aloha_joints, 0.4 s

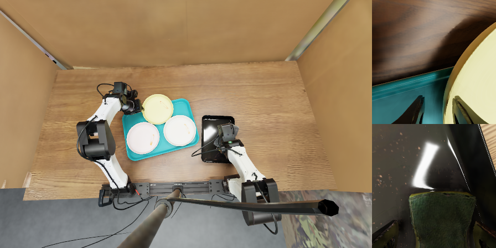R joints 7 72 27 -28 11 32, 235 -258 31, 34 -17 -92, -43 -90 0, 65. L joints 3 119 83 -42 17 -8, 435 215 43, 21 -30 -93, 9 -94 32, 22. Camera 23 -49 940, 33 0 -94, -3 -100 -2
[0.045, 2.086, 1.456, -0.732, 0.301, -0.148, 0.24, 0.127, 1.255, 0.472, -0.487, 0.198, 0.553, 0.69]

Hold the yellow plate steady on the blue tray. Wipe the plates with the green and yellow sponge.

[0.027, 2.090, 1.425, -0.714, 0.290, -0.147, 0.17, 0.126, 1.262, 0.437, -0.466, 0.189, 0.535, 0.68]
